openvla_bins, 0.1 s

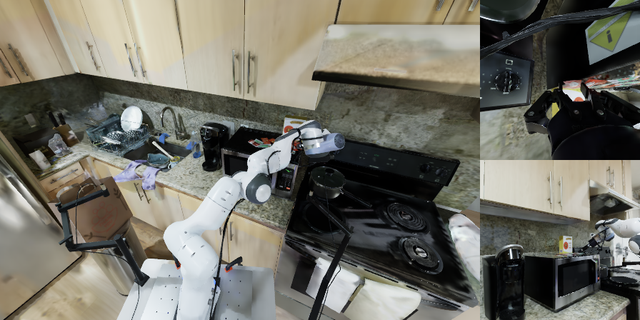R 388 -86 1256, -20 0 98, -98 6 -20, 49. Camera 956, 0 -82 -57

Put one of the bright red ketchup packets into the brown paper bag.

128 128 128 128 128 128 140
